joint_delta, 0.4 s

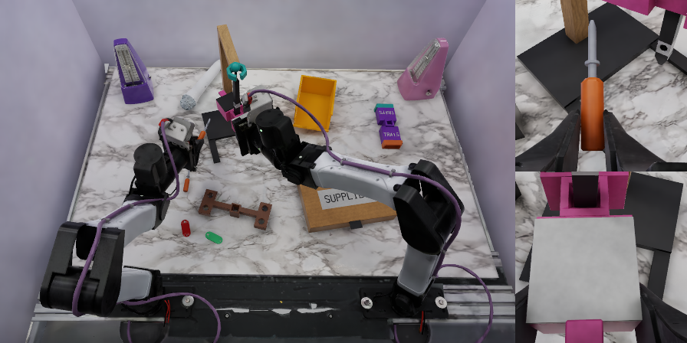R joints 50 105 74 10 20 5, 385 75 174, 81 47 -35, 51 -86 3, 50. L joints -8 73 23 45 17 1, 367 201 153, 89 -43 -11, -44 -90 0, 13. Camera -175 60 936, 50 -1 -87, 0 -100 1

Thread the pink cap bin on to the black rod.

R501467535467500502488 L500500500500500500488
